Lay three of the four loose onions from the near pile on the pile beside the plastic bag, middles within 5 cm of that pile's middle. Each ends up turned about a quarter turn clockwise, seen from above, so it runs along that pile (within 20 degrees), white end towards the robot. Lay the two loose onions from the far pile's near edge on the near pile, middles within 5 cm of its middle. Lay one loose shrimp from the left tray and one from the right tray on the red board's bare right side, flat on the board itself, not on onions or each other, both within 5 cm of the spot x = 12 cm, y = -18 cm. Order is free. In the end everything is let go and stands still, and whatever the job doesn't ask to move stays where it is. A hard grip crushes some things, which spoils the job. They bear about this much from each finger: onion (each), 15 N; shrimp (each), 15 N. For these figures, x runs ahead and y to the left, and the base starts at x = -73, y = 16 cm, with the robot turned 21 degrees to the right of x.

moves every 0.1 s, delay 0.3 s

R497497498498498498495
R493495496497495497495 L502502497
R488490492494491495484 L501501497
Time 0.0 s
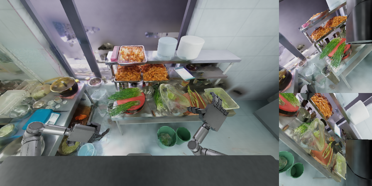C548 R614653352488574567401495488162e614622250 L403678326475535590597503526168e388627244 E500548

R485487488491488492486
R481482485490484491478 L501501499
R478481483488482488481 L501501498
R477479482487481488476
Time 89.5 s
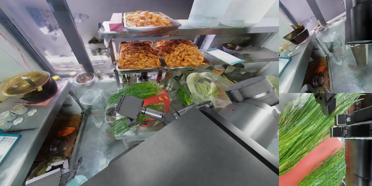C548 R478650331507598521543516411018e594614325 L369679259432536564569503572168e399627182 E468548

R500499500499500500507
R500497500500500500508
R500496500500500500505
R500491501
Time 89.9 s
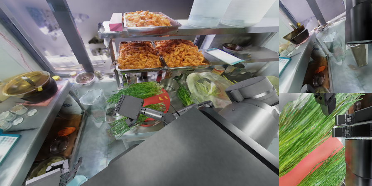C548 R478650331507598520543515411023e594614326 L369679259432536564569503572168e399627182 E468548

R501487503
R507482512500501502500
R514479521
R526488533502502502500
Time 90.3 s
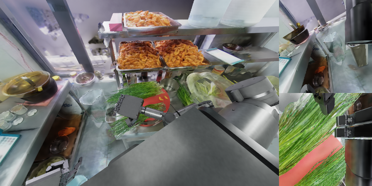C548 R478648330507598520544515411031e595613326 L369679259432536564569503572168e399627182 E468548

R535497541503502503500
R540502545503503502500
R541502547504504503500
R541502547504503503500
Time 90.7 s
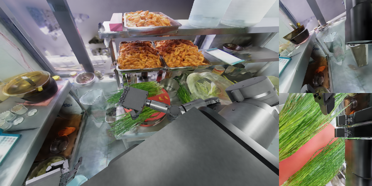C548 R486641341503598521541518411031e604608329 L369679259432536564569503572168e399627182 E468548

R541502548504503502500
R540501548504503502500
R540500547504503502500
R532503543504503501500
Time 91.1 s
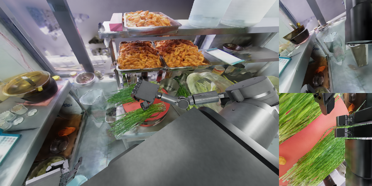C548 R503642360498597524536523410031e620597332 L369679259432536564569503572168e399627182 E468548

R523504541503503501500
R509506534
R497507529
R493505519
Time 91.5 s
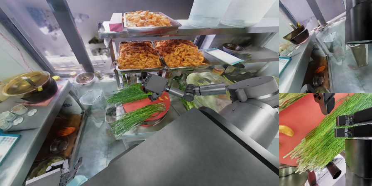C548 R517643379496596529532528409031e626587334 L369679259432536564569503572168e399627182 E468548

R494502513
R497501506
R499500502
hold
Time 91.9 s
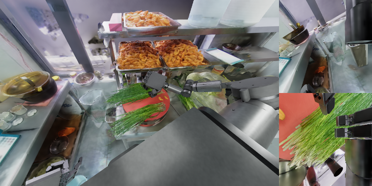C548 R517646390497595530531529409031e623586338 L369679259432536564569503572168e399627182 E468548

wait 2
R499501501501500501500
R499504503
R500509504
R499511506500501500500
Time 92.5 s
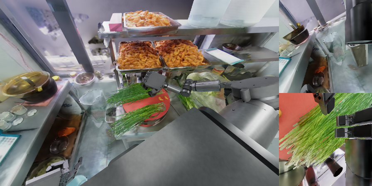C548 R517646391496595530530530410031e621587338 L369679259432536564569503572168e399627182 E468548

R499509505
R499507502
R500504502
R500502501
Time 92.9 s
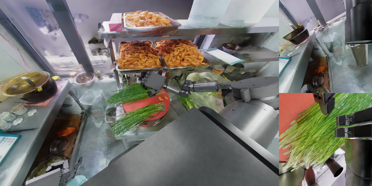C548 R516649393496595531530531410031e619589339 L369679259432536564569503572168e399627182 E468548

R500501501500501500495
R500501500500500500495
R500501500500500500490
R500502501500500500491
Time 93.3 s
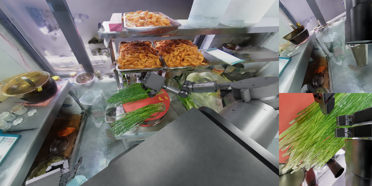C548 R517651394496595531529531410030e618590339 L369679259432536564569503572168e399627182 E468548

R499502501500500501492
R500503501500500500494
hold
hold
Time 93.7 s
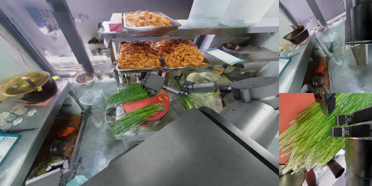C548 R516652394496595531529531410020e618590339 L369679259432536564569503572168e399627182 E468548

R500497500
R500494499
R502490494
R505486490
